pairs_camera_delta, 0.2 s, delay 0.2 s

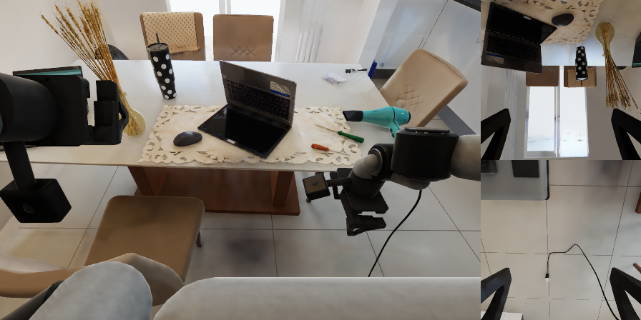R 229 116 518, -2 71 70, -1 -70 71, 89. L -200 -57 312, -1 -12 99, -100 0 -1, 89. Base. Camera 652, 0 -70 -72

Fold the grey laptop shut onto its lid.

base forward=+19 left=-5 turn_left=-0.1
